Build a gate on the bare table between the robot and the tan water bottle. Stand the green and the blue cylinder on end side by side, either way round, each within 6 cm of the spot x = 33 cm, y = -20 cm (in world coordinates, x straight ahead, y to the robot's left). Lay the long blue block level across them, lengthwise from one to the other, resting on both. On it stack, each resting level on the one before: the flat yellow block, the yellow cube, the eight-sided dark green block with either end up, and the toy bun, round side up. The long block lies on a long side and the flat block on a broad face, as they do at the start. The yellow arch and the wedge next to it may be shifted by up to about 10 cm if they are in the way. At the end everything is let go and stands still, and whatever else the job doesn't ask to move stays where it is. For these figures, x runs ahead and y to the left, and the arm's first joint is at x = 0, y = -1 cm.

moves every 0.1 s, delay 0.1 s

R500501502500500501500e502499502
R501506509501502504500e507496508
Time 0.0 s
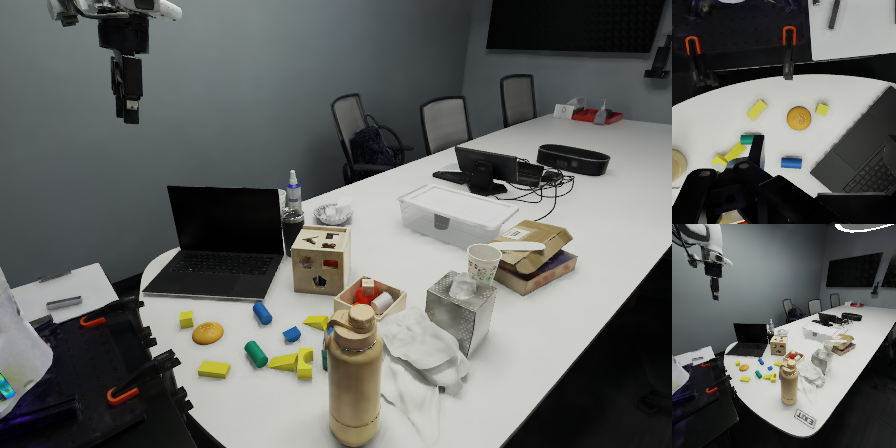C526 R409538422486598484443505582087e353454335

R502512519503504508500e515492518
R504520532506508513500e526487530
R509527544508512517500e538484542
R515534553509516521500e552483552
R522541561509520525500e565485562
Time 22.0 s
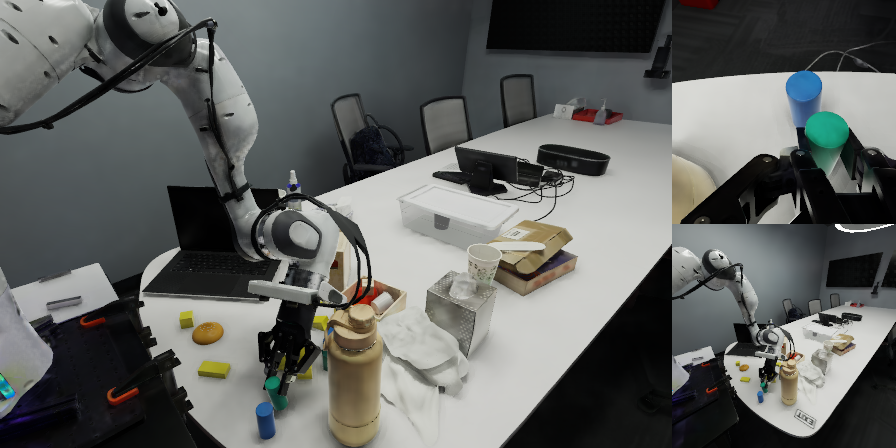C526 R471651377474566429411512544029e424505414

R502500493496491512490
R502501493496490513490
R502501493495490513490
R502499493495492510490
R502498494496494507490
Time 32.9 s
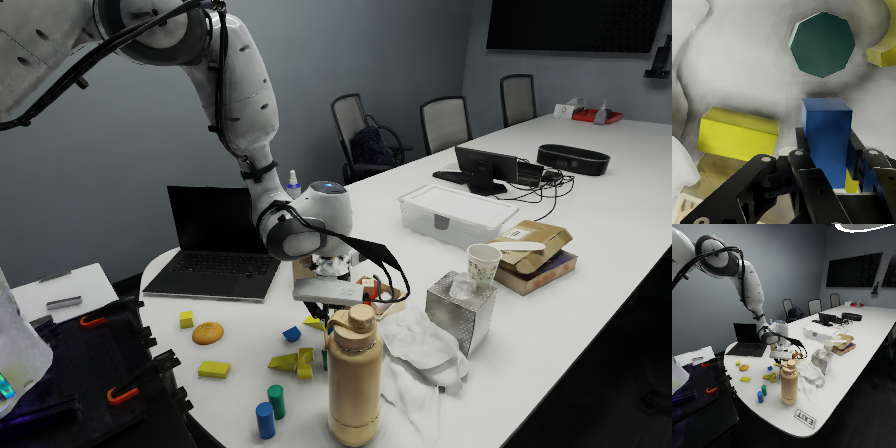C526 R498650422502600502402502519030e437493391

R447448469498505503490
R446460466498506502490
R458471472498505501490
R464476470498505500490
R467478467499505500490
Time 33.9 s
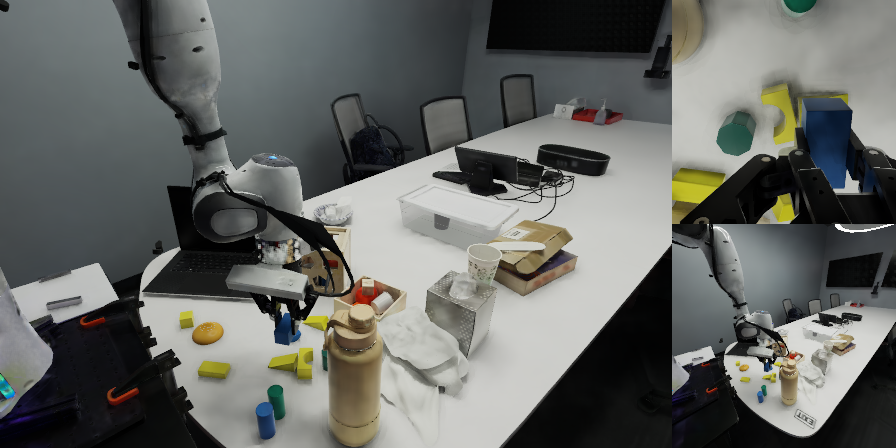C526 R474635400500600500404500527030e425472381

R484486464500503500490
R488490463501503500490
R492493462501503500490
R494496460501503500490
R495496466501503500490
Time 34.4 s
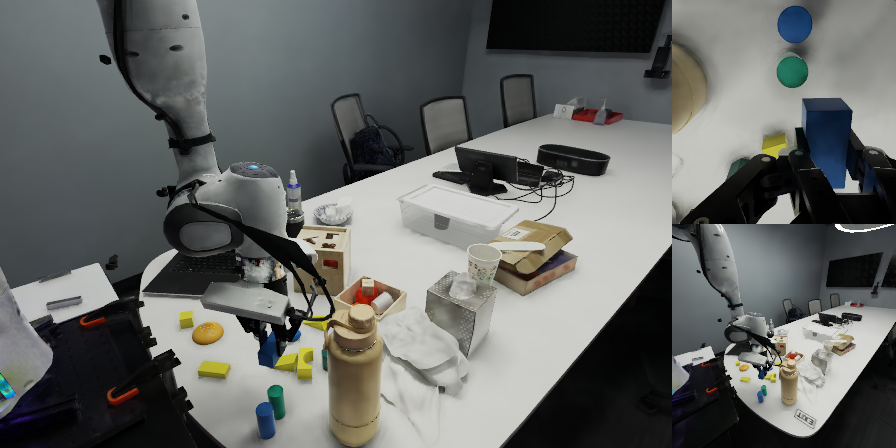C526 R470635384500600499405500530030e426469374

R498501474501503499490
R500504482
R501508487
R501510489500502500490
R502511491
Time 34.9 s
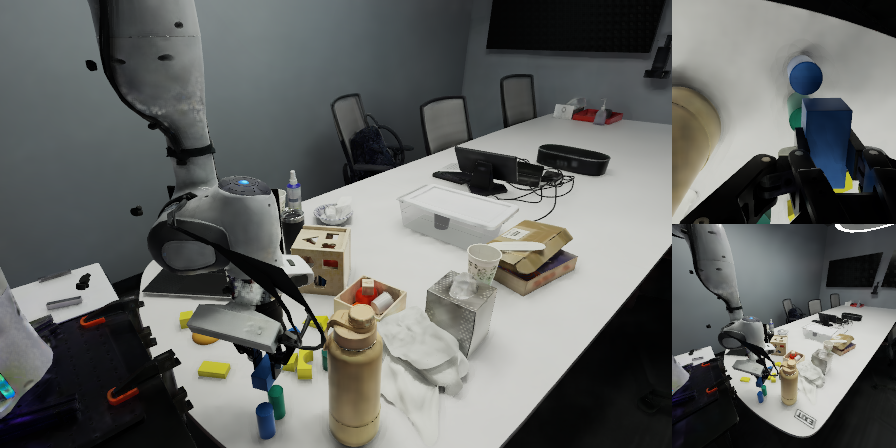C526 R469637375500600500406500533030e429470368

R503510493
R504509495
R506509495
R507508495
R508509495
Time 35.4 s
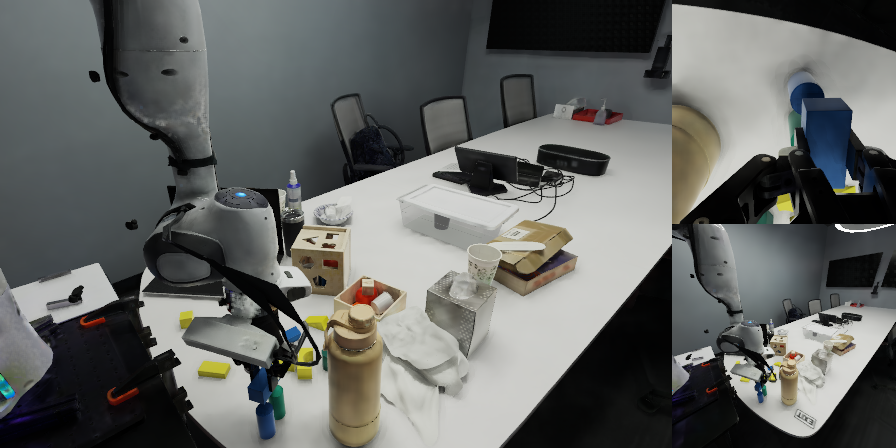C526 R468640372500600499406500534030e431473367

R507507497
R507505500
R506503501
R506502502
R506501502
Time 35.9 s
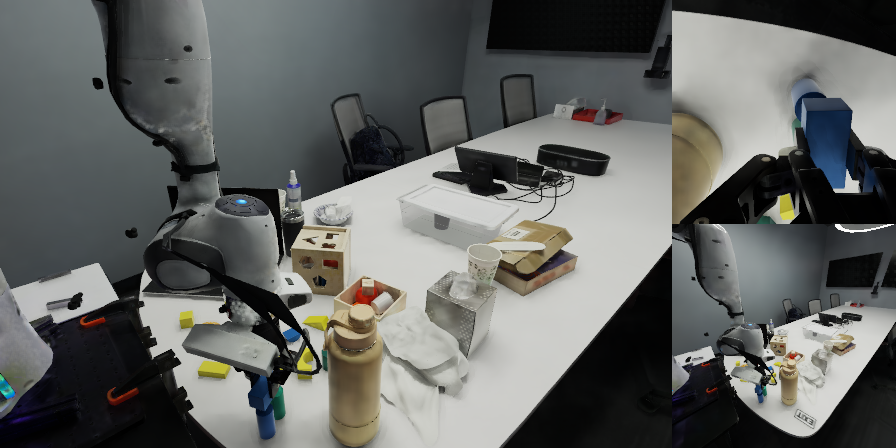C526 R469641370500600499406500534030e433474366

R506501502
R505501502
R503501501
hold
hold
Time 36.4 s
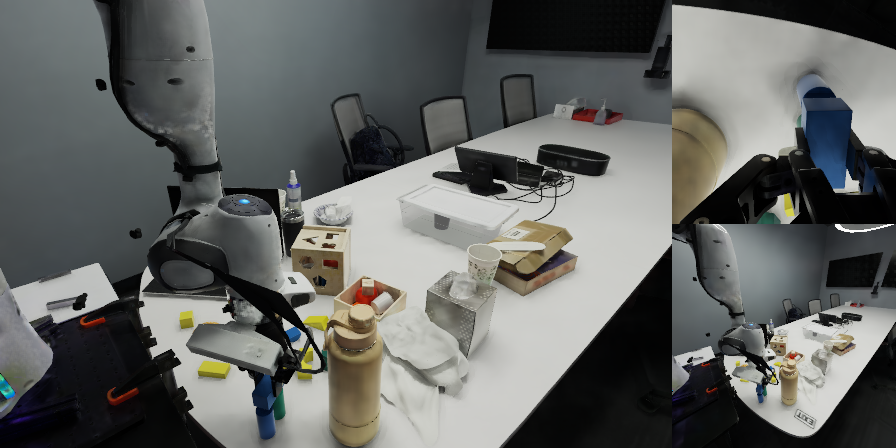C526 R470641371501600500406501534030e433474366

hold
hold
hold
R499503500500501500490
R499506500
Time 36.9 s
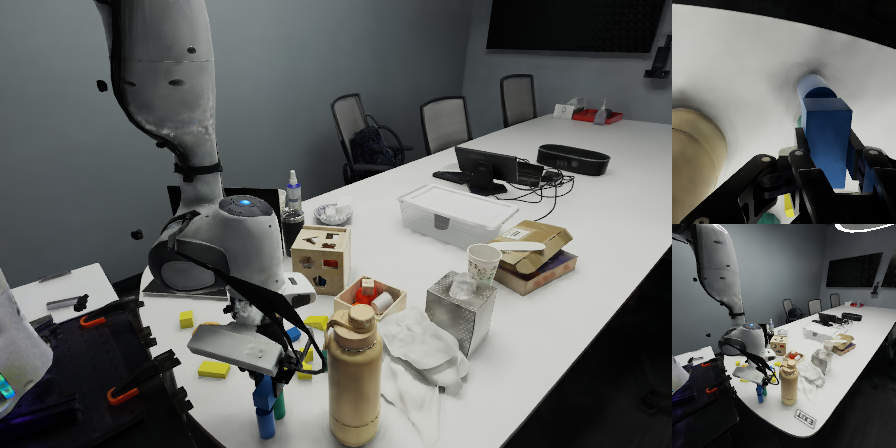C526 R470641371500600500406501534030e434475366

R499509500
R500510501
R501508501
R502505501
R502503501
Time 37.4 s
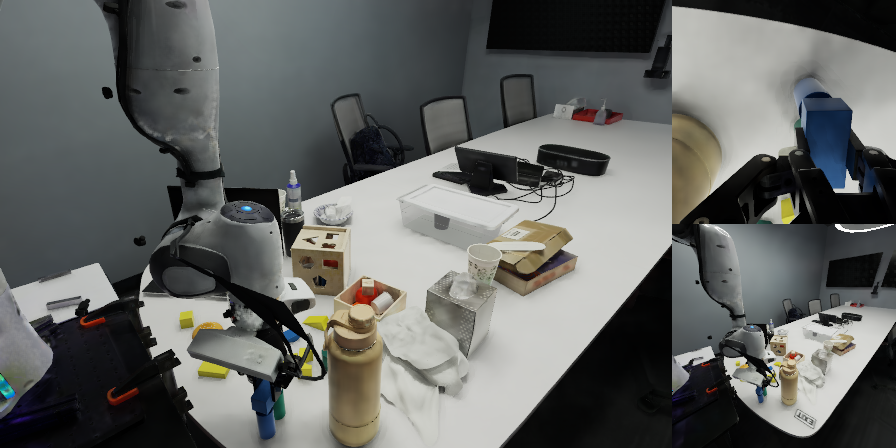C526 R469644371499600500406499534030e435476366

R502501501
hold
hold
hold
hold
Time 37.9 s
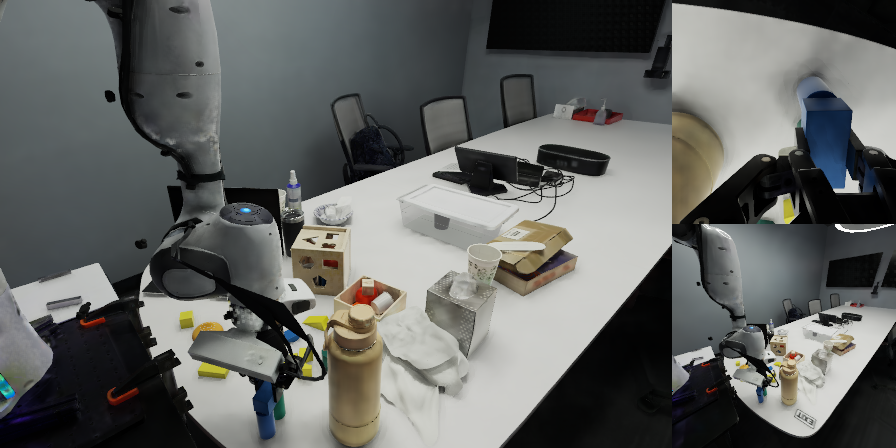C526 R470644371500600500406501534030e436477366

hold
R499500500500501500524
R499500500500501500525
R499477500500501500525
R499455499500500501517
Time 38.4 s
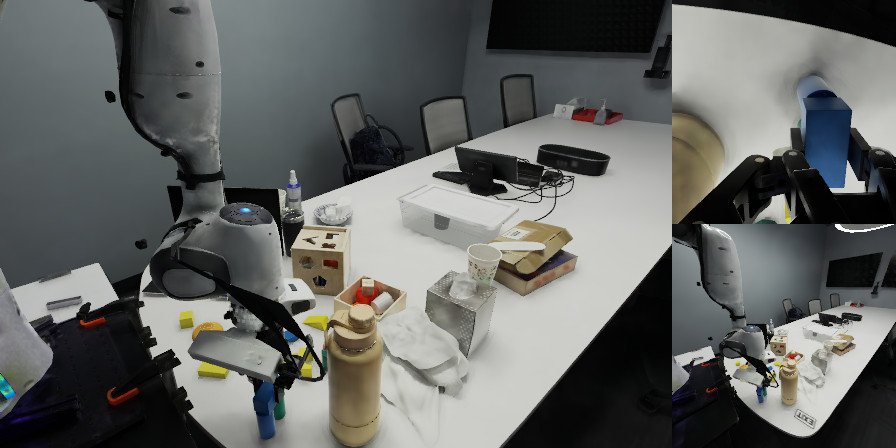C526 R470644371501600500406501535046e434475366

R498448507500492501509
R494446514500483501500
R488455524500475502500
R483466528499471502500
R480475528498470502500
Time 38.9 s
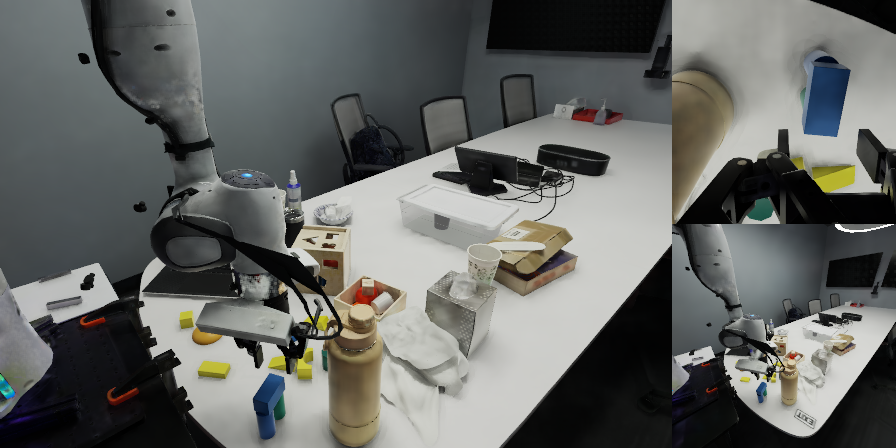C526 R472630380502600501401502514055e425467367

R478481528498470502500
R476486527498469502500
R475488526498469502500
R473490523498469502500
R471492522498469502500
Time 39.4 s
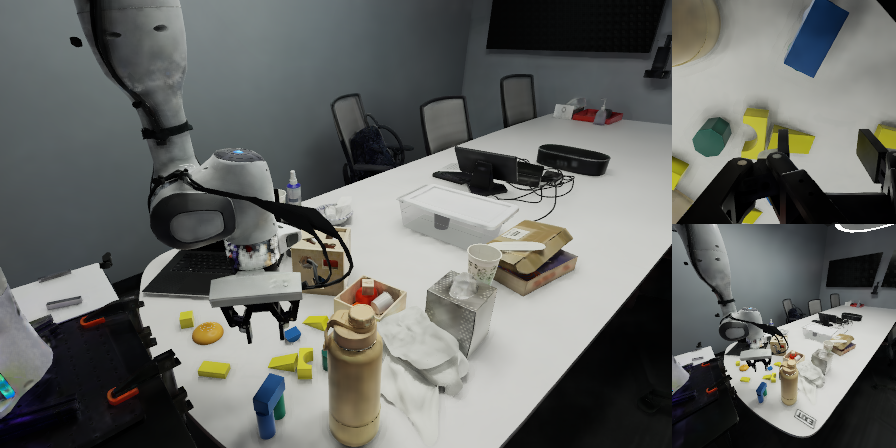C526 R466629391502600501402502482055e420465371

R469494520498469502500
R467496519499469502500
R466499516499468501500
R466501513499468500500
R466506510500469499500
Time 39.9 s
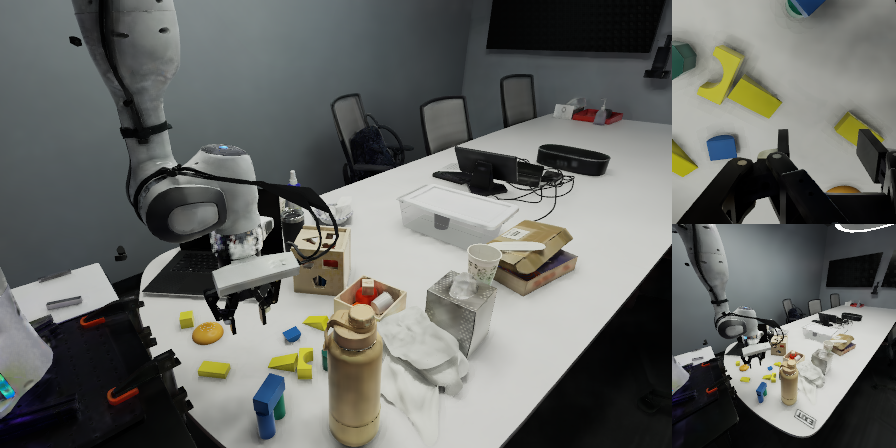C526 R455630400500600500415500447055e419465375

R466510506500469499500
R468515502499469500500
R470520499499469500500
R473524498499469499500
R475527496499468499500
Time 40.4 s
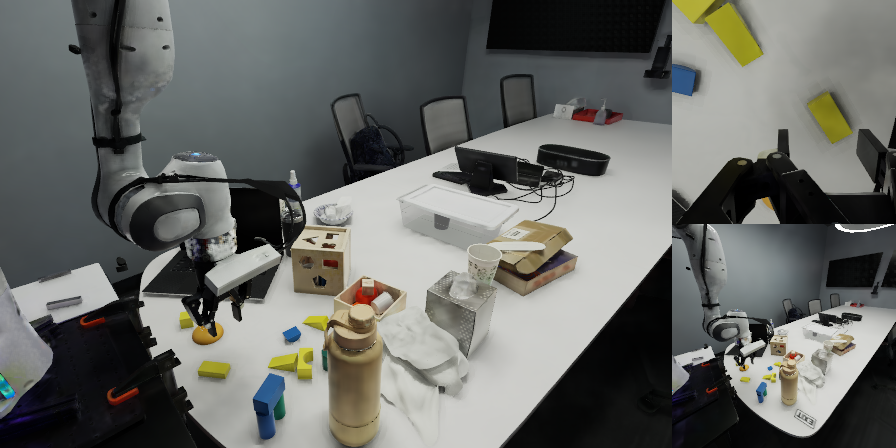C526 R442635403500600501440501420055e419468382

R484521495498477499500
R489521494498478499500
R493520494499479499500
R496519495499479499500
R500515495499485499500
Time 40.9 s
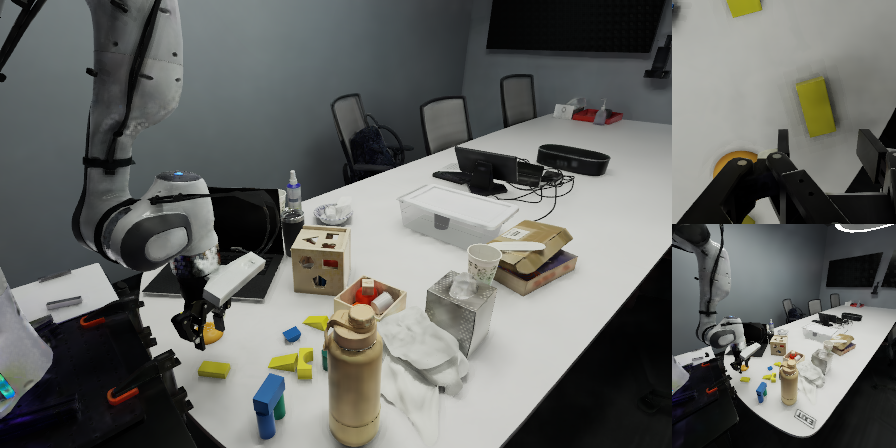C526 R435643402499600501462501407055e421475391

R503515496498486498500
R506514497498487498500
R506513498499487498500
R506512498499488498500
R506512497499488498500
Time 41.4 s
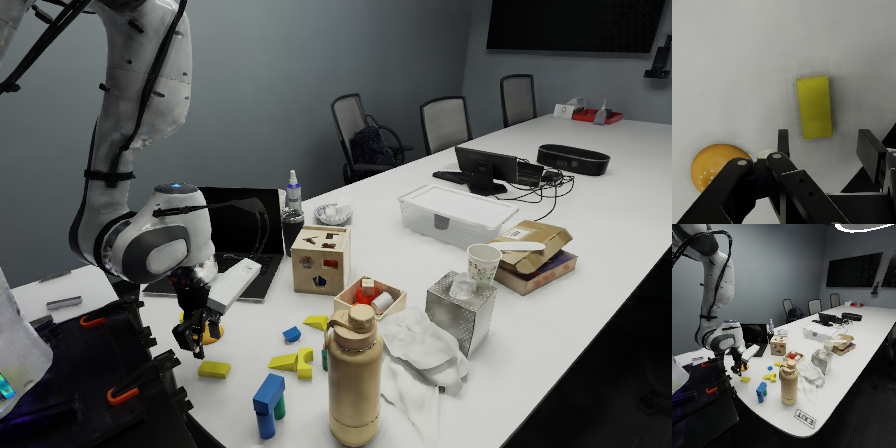C526 R433647402499600501474501404055e423480396

R506512496498488498500
R506511497498488499500
R506508497498491499500
R507505497499493498500
R508503497499495498500
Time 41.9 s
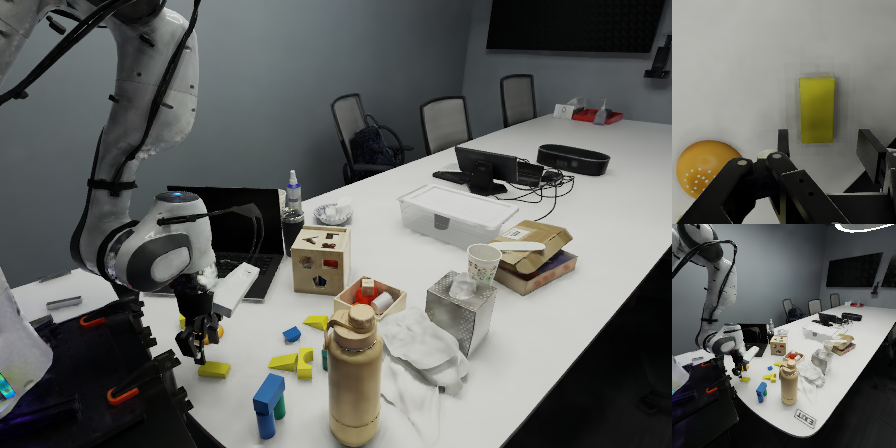C526 R433650402499600501481501402055e425484399

R507501497499495498500
R507501497499495498500
R507500497499496498500
R506500498499497499500
R503500499
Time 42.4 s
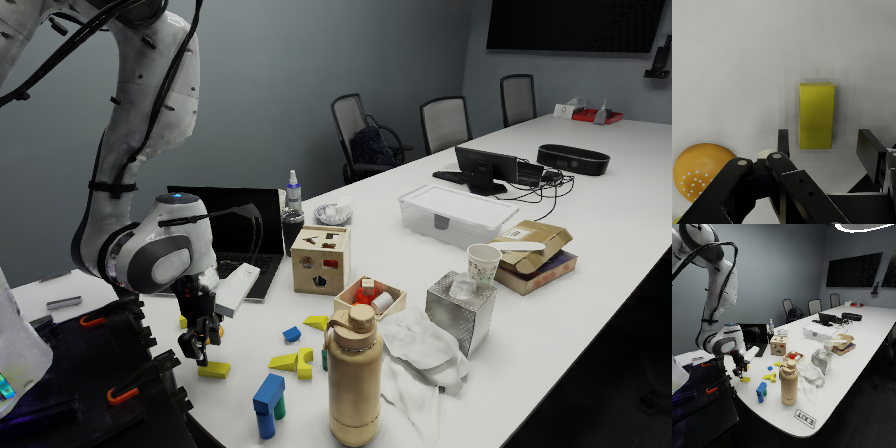C526 R435651402500600501484501401055e425484400

hold
hold
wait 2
R500508499
R500515499
R501520500
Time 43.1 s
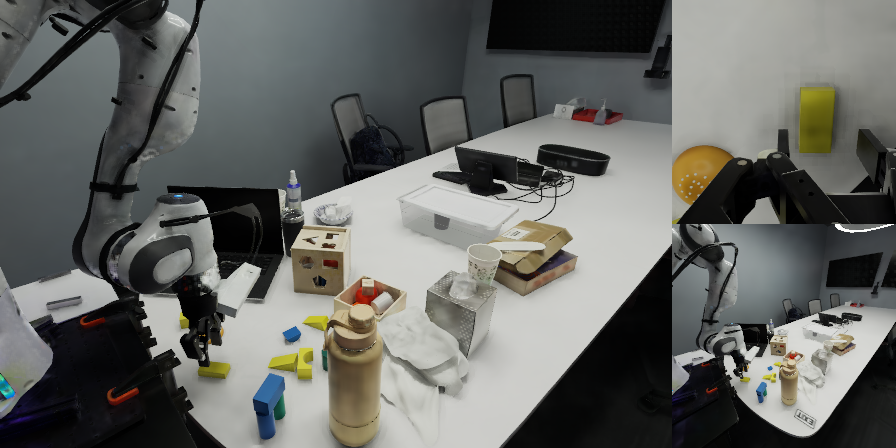C526 R435652401500600500485500401055e425486401

R501521501
R500519503
R500516504
R499514504
R499512505
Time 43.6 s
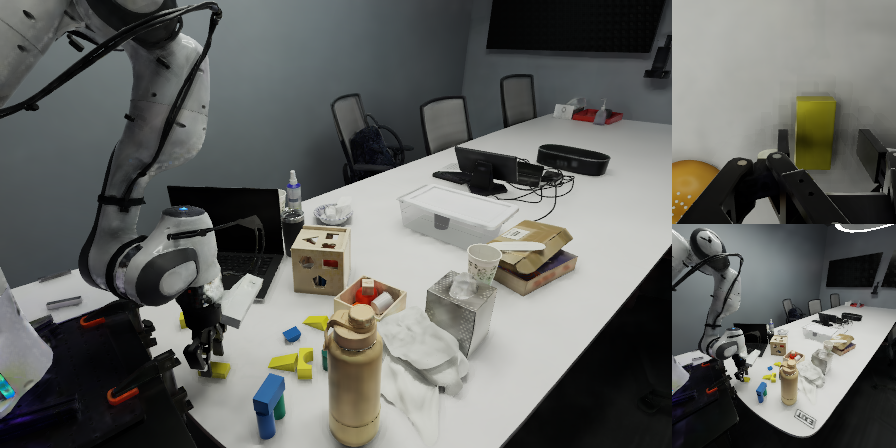C526 R435658400500600499487499401055e427492403

R499512505
R499510505
R499507505
R498504505
R498502506
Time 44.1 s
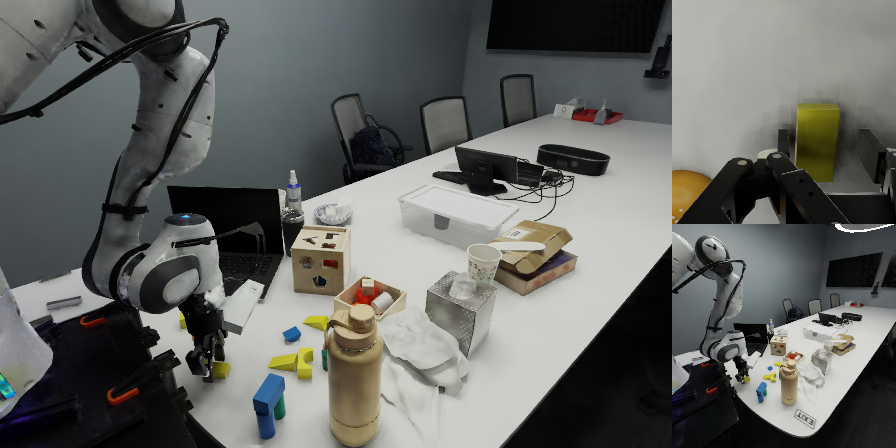C526 R436661400500600499487499401055e428495405

R498501506
R498501504
R499501502
hold
hold
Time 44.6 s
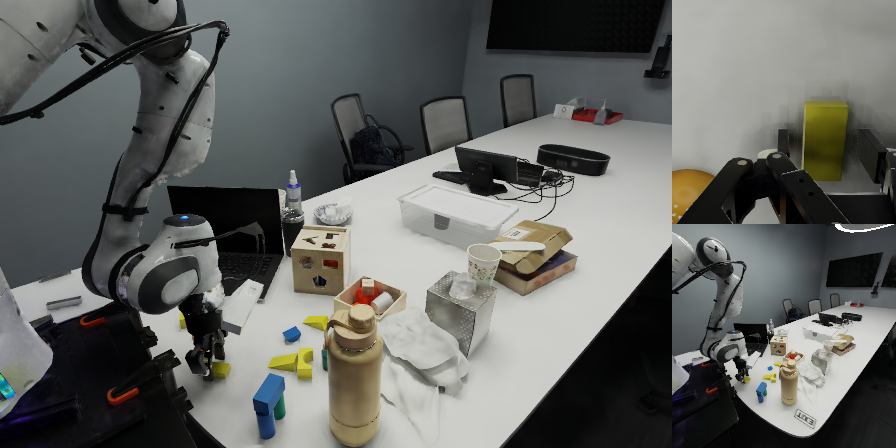C526 R435661401500600500486500401055e428496405

hold
hold
hold
R500499500500500500460
R500499500500500500460
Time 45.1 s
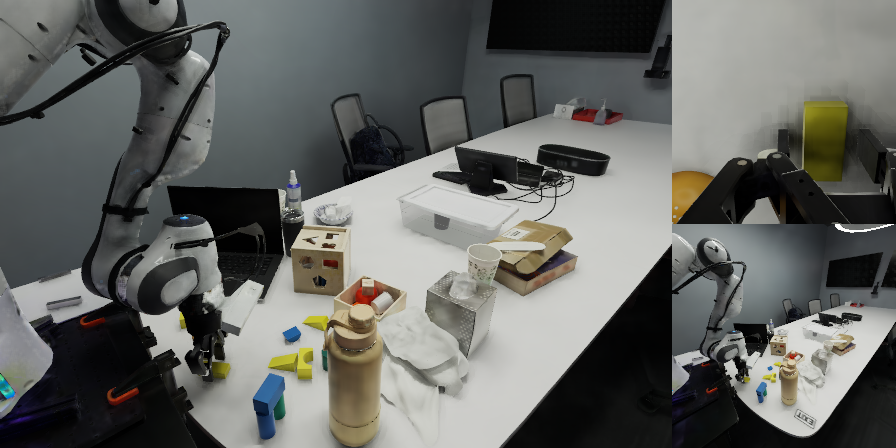C526 R435661401500600500485500401052e428496405

R500499500500499500460
R500499500500499500460
R500499500500499500466
R500499500500499500471
R500499500500499500471
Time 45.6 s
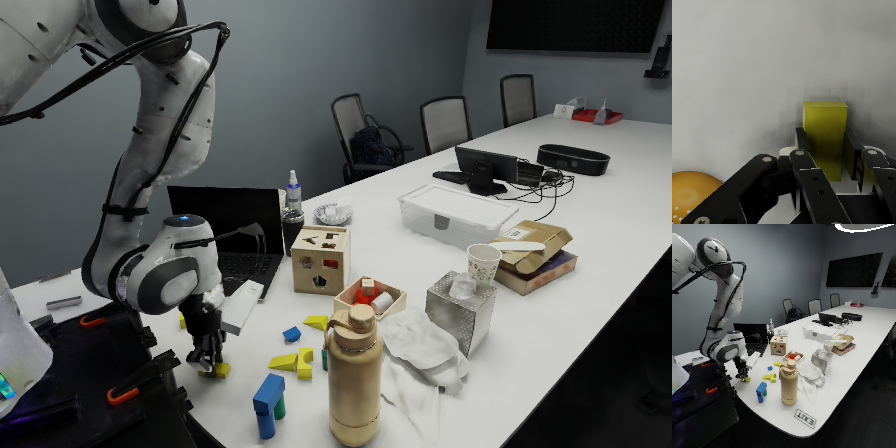C526 R435661401500600500485500401029e428494404

R500499500500499500471
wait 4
R500477500
R500454500
R502445500500508500490
R503441496499517501490
R507445494498524501490
R511451494498528502490
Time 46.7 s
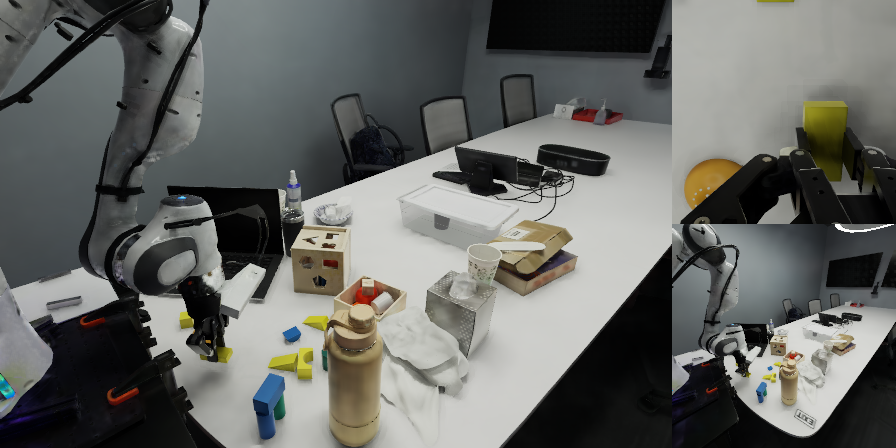C526 R438649403502600502475502403029e425483397

R515457494499530502490
R518461494499531502490
R521466491499531502490
R522468490499531502490
R523471489499531502490
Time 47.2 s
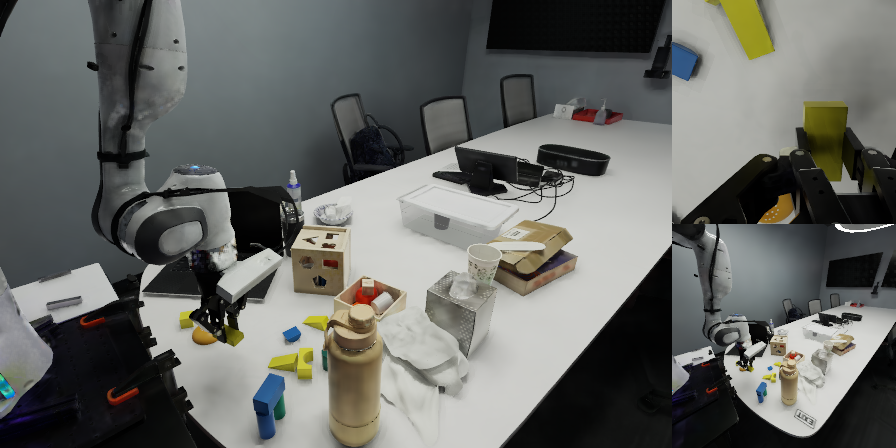C526 R447637402501600502443502418029e421470383

R525474488499532502490
R527476486498532501490
R528479484498531501490
R527482482499531502490
R525484480499531502490
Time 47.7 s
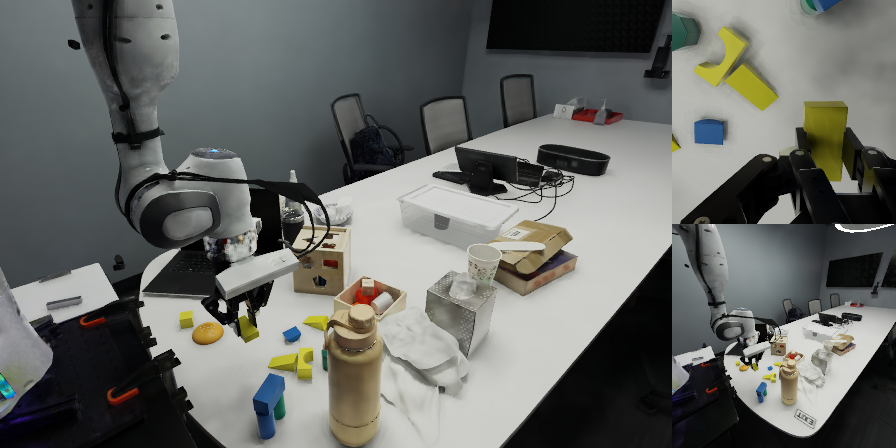C526 R458630397502600501417502444029e419465374

R524487476499531502490
R522489473499531502490
R519492472500531502490
R517494469500531502490
R513498468500531502490
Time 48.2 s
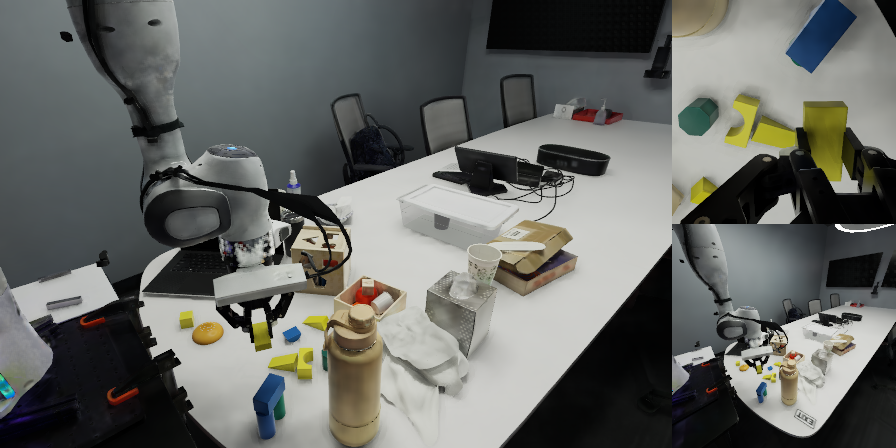C526 R467627386503600501403503478029e419463369

R511501467500531503490
R506501478500523503490
R504506480499521503490
R503509483499520502490
R502512483500520502490
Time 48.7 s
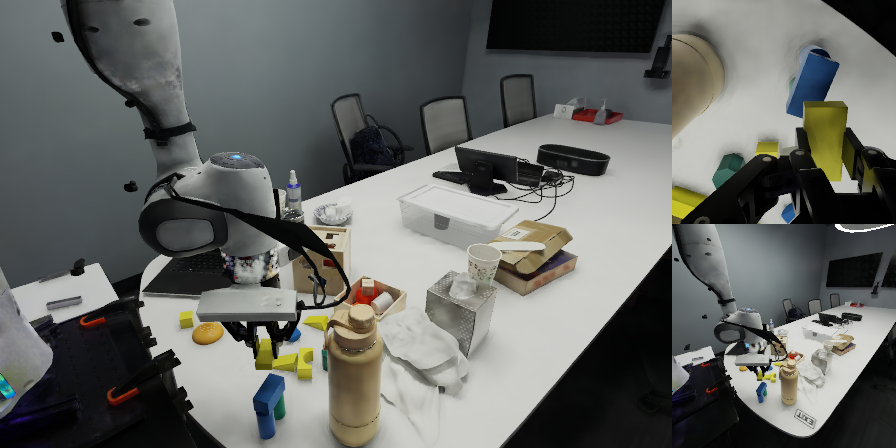C526 R469628377502600501400502506029e421464365

R503511487500515502490
R504512490500514501490
R504513494500513501490
R504514497500512500490
R504514498500512500490
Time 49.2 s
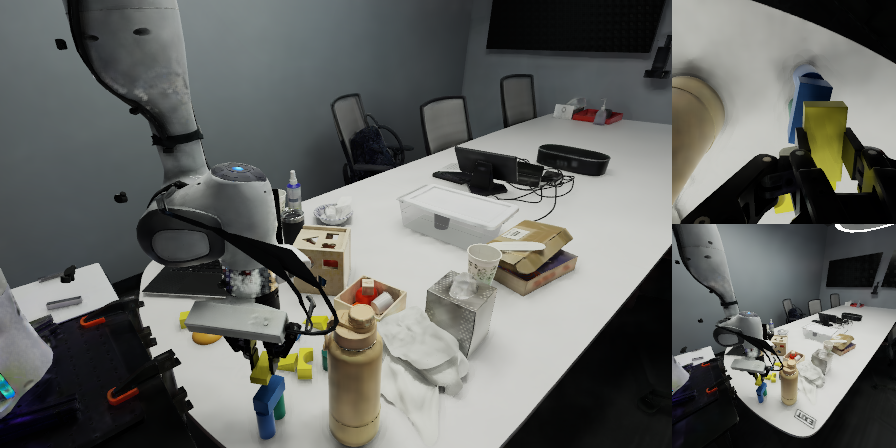C526 R469631372500600500402500521029e424465364

R504514498500511500490
R504514498500511500490
R504513498500511500490
R504510499501508500490
R504508500501506500490
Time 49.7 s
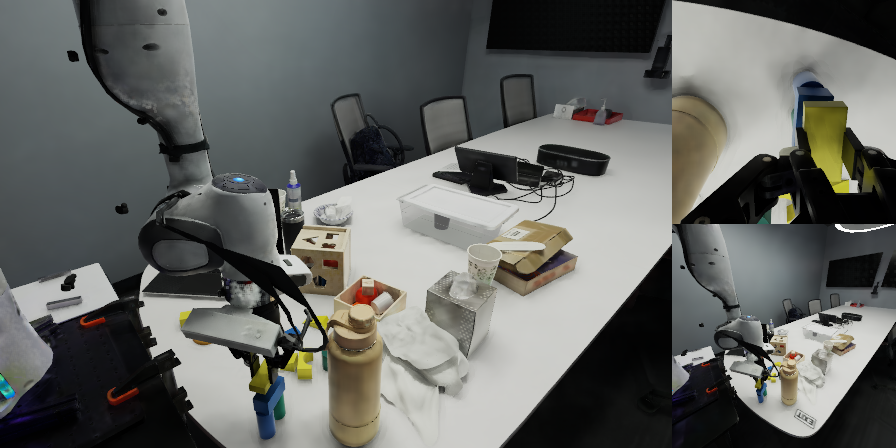C526 R469634371500600500405500530029e426468365

R504506501501505500490
R504504501500504500490
R504504502500504500490
R503504502500504500490
R502504502
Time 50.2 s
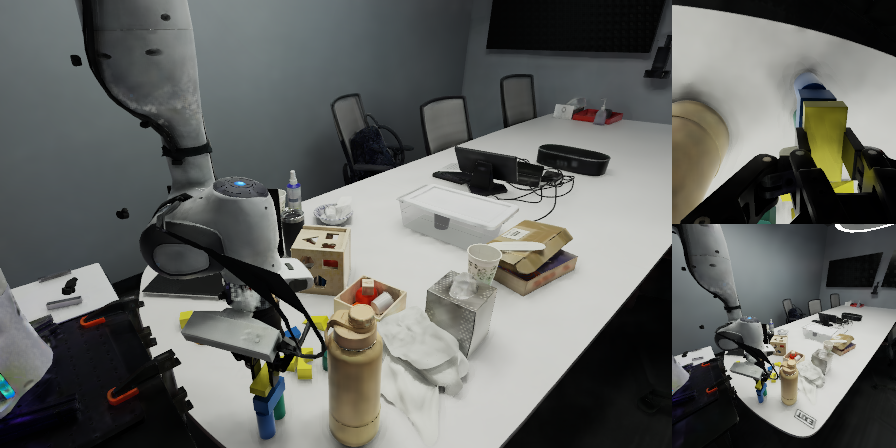C526 R470635371500600500405500532029e428469364

R501503502
R501502501
hold
hold
hold
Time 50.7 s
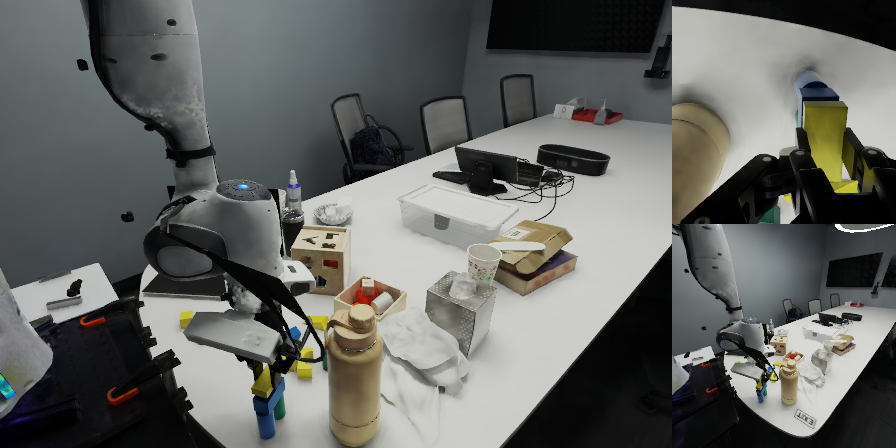C526 R470636371500600500406500534029e429470365

hold
R499502500
R499505500
R499508500
R499509500
R500508500
R501505500
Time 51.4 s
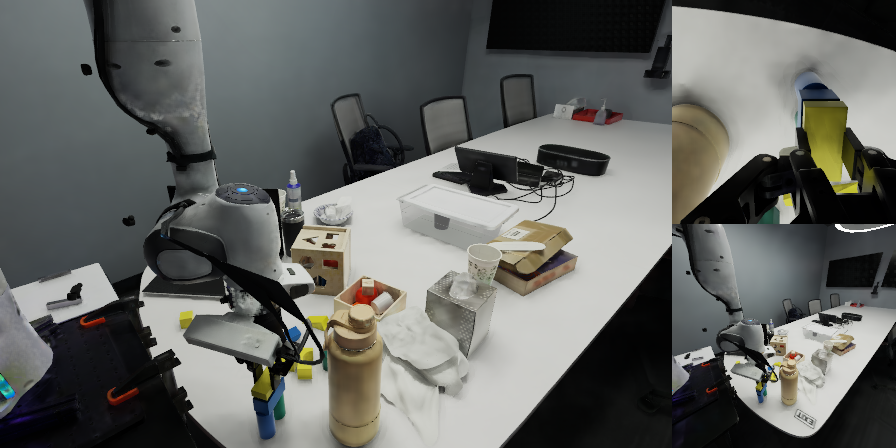C526 R470637371500600500406500534029e430471365

R501503500
hold
hold
hold
R500500500500500500520
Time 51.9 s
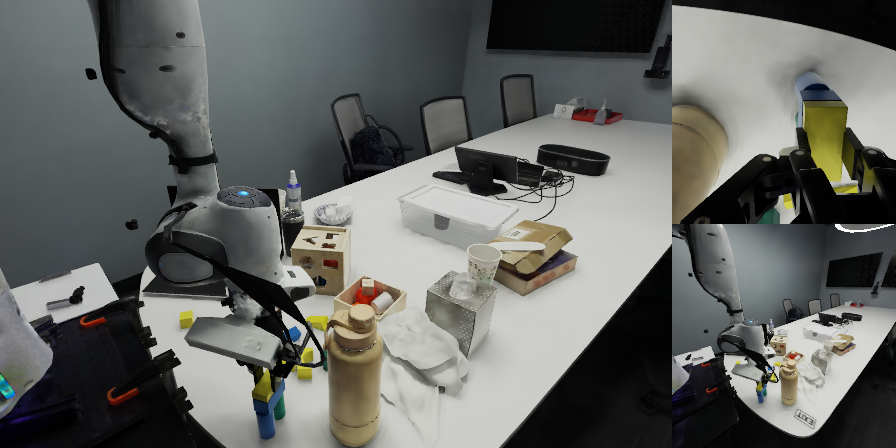C526 R470638371500600500406500534029e430471365

R500500499500500500520
R500477499500500500520
R500455499500500500514
R489456510500504501505
R474462522499508502500
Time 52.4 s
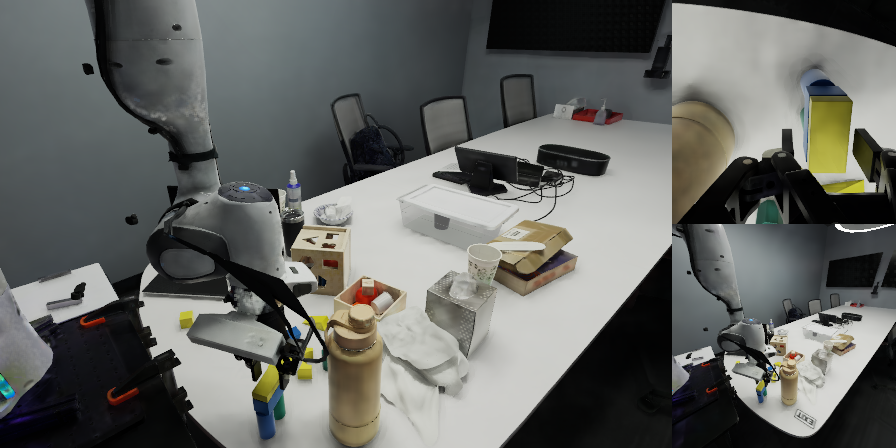C526 R473633371502600500406502535049e427469367

R460474532499511503500
R452484535499512504500
R452490534498513505500
R455491531498514504500
R457492530498514504500
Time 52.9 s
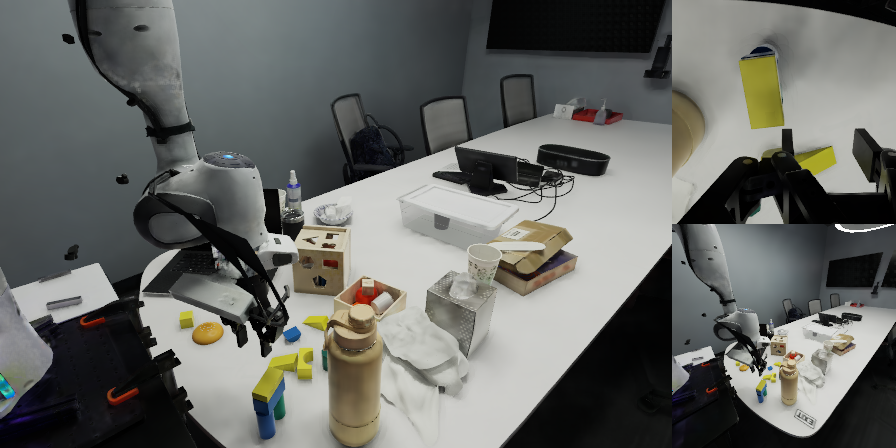C526 R459629387499600498414500550049e417464375

R458492530498514504500
R458492530498514504500
R459493529498514504500
R459493530499514504500
R459494530499514504500
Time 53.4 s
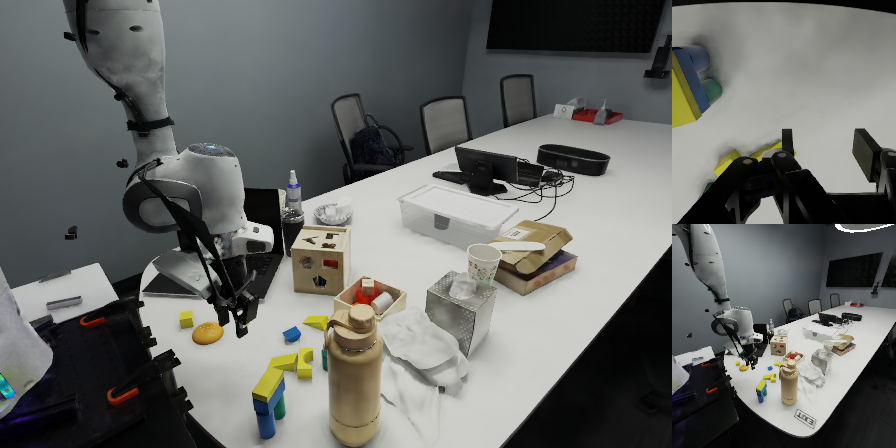C526 R447630399497600497423500564049e411463383

R459495530499514505500
R458497531498514505500
R459498532498514505500
R460500533498514504500
R461502534498513504500
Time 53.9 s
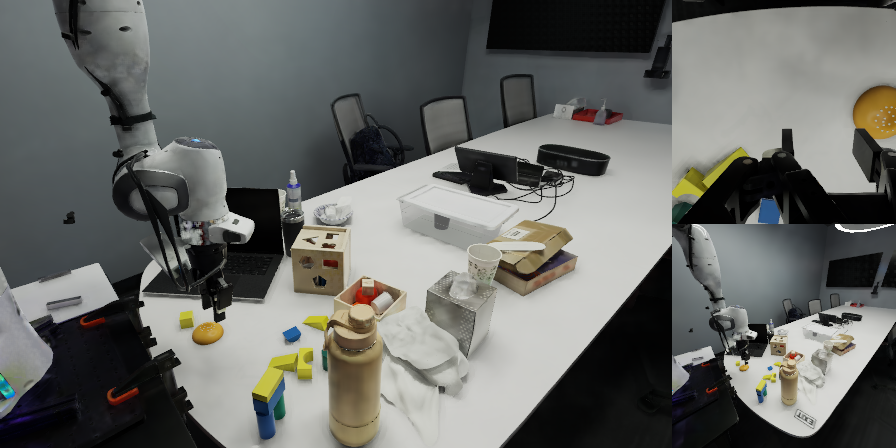C526 R434630412494600496436499576049e404463390

R462505534498513505500
R464509534498514505500
R465513533497514505500
R466515533497514505500
R466519532497514505500
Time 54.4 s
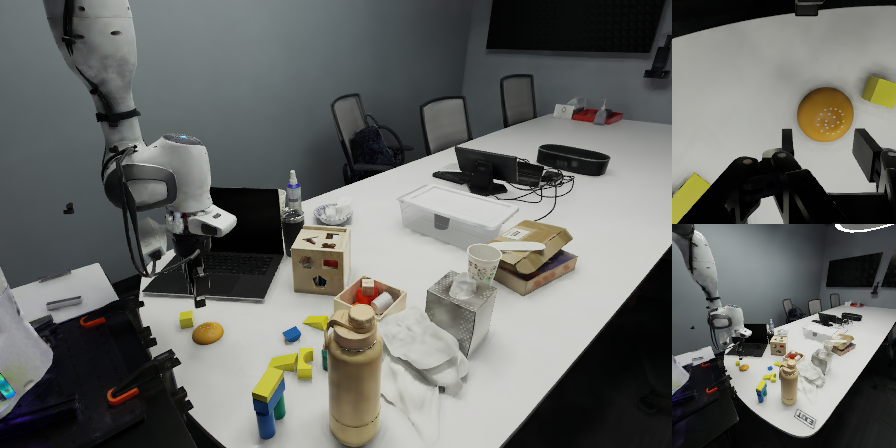C526 R421633425490599497450498587049e399465397

R466522532497514505500
R469523529497513504500
R477519522497509504500
R483520516497508503500
R488520511497507503500
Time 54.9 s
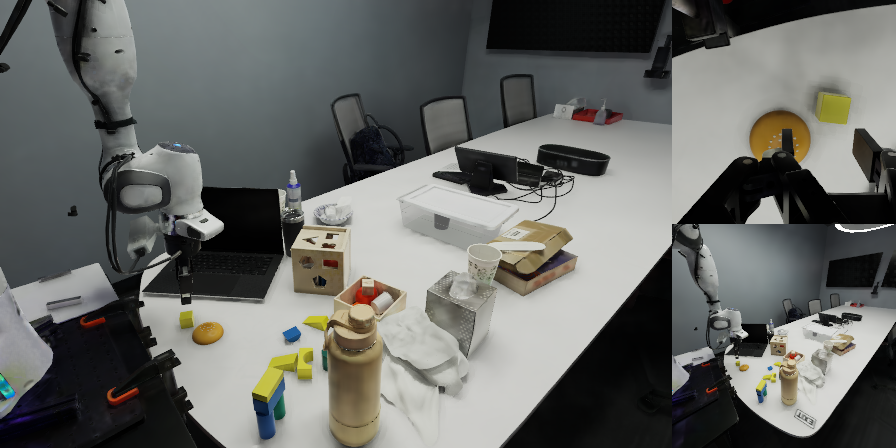C526 R411639435487599496463498593049e398471405

R491520508498507503500
R492519507498506502500
R494516506499505502500
R495514505499504501500
R497511505499504501500
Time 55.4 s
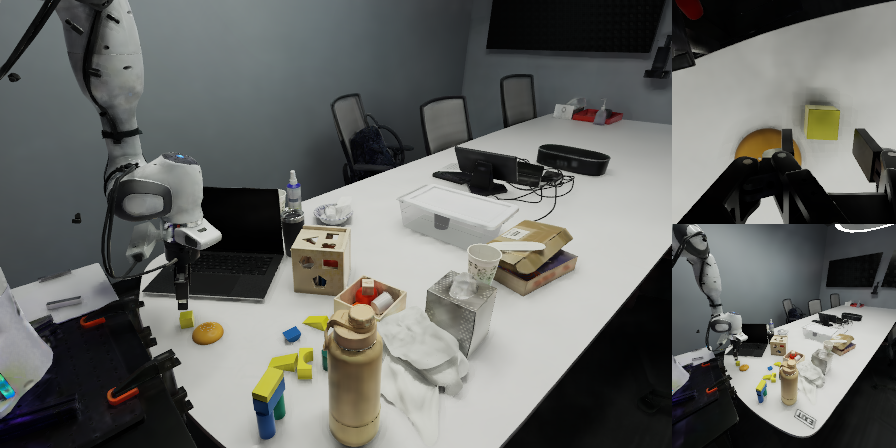C526 R408646438485599495470500595049e399477410

R497510504500503501500
R498510504500503501500
R498509504500503501500
R499507502
R500504502
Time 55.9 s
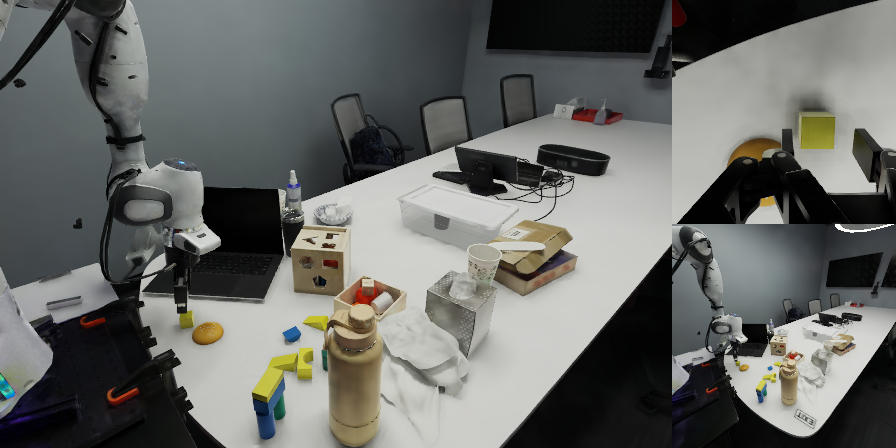C526 R407649439484599496473500596049e400480412

R500502501
hold
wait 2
R501508500
R500515500
R500519499
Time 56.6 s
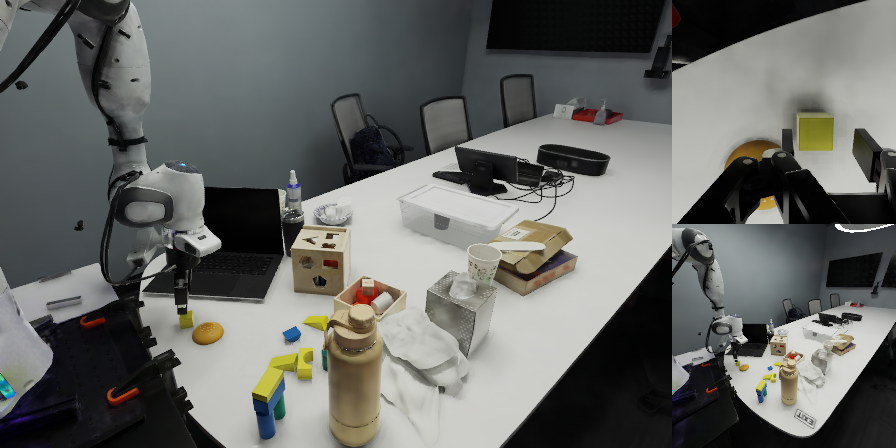C526 R407650439483599496474500597049e401482414

R500521499
R501519500
R501516500
R501513501
R501512501
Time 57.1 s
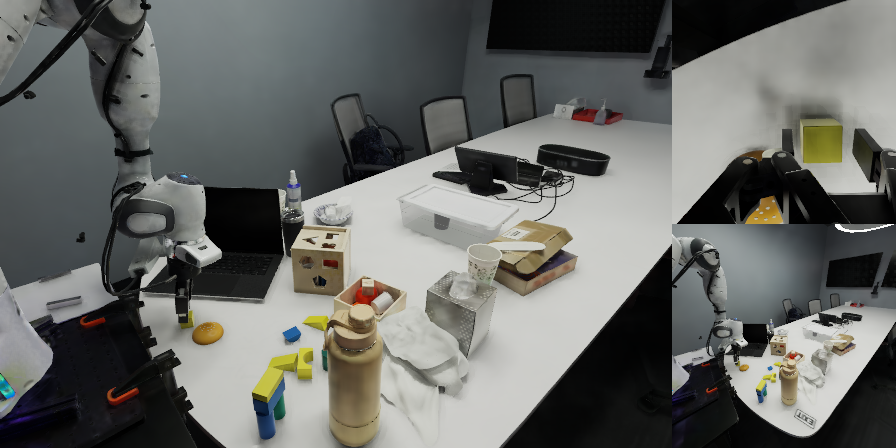C526 R406656439483599496476500597049e405487416

R502511501
R502510500
R502507500500497500500
R501504500500497500500
R501502500500497500500
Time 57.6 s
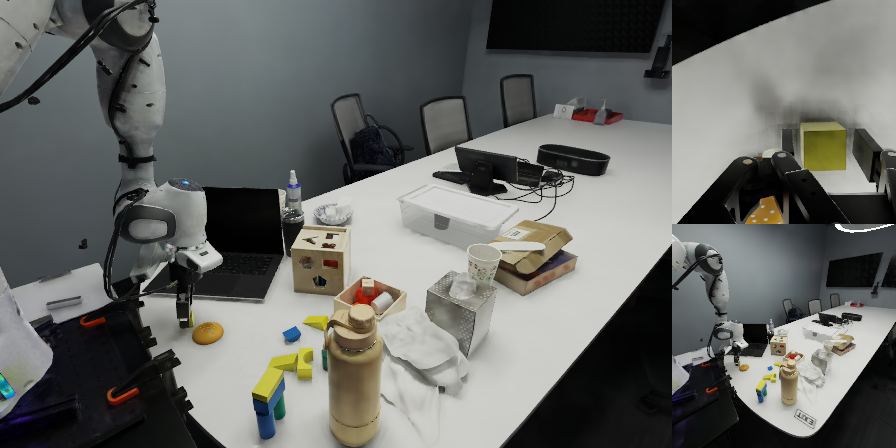C526 R406659439483598496477500597049e406490417

R502500499501497500500
R501500499500497500500
R501500499500497500500
hold
hold
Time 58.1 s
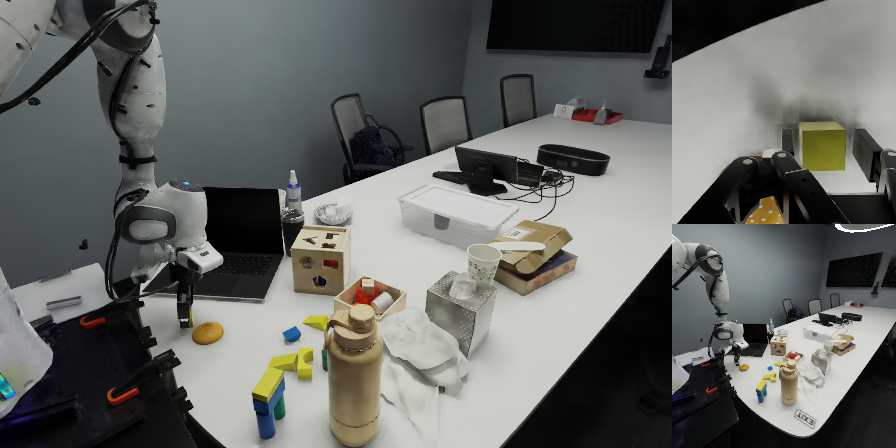C526 R407660440483599496475500597049e406490418

hold
hold
hold
hold
hold
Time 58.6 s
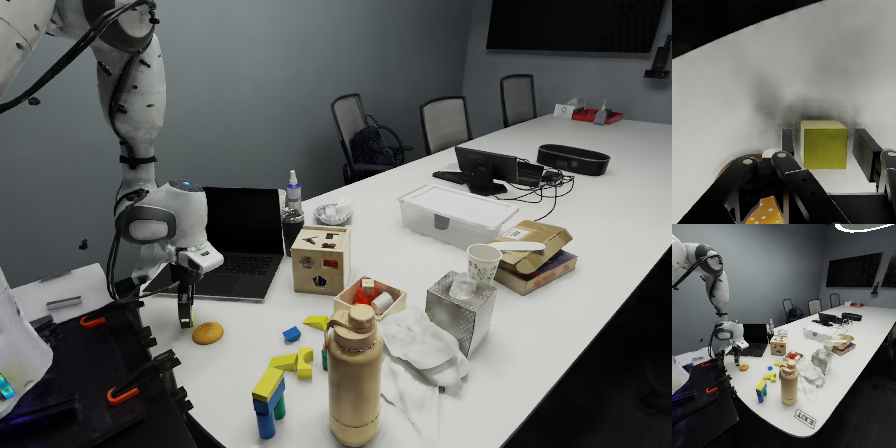C526 R407660439484599496474500597049e406490418

hold
hold
hold
hold
R499500499500500501460
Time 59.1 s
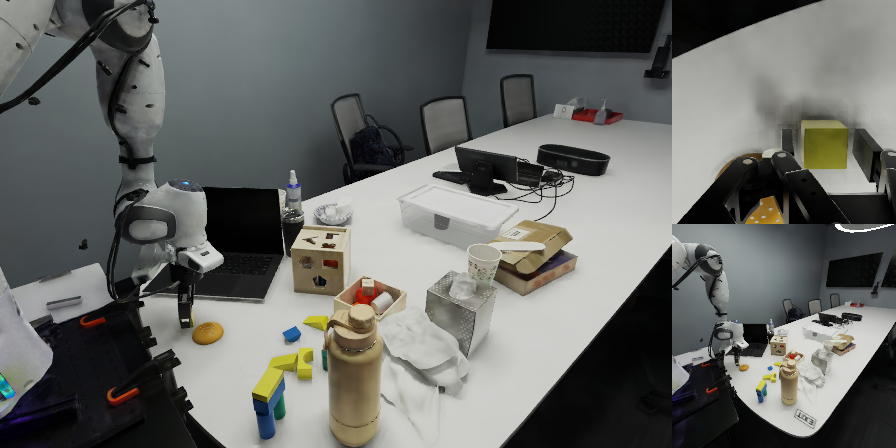C526 R407660439484599495474500597049e405490418

R500500500500500501460
R500500500500500500460
R500500500500500500463
R500500500500500500470
R500500500500500500470
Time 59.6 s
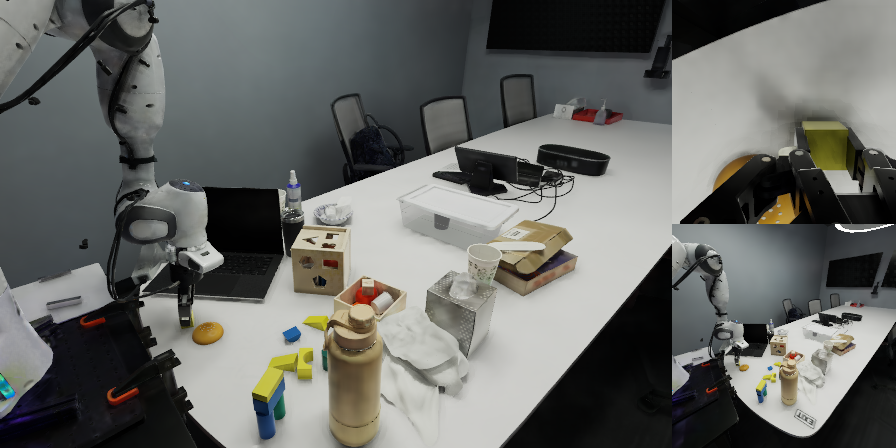C526 R407660439483599495474500597030e405489418

R500500500500500500470
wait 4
R500477500
R500455500
R508437491501504500490
R513424480501508500490
R518431468500511500490
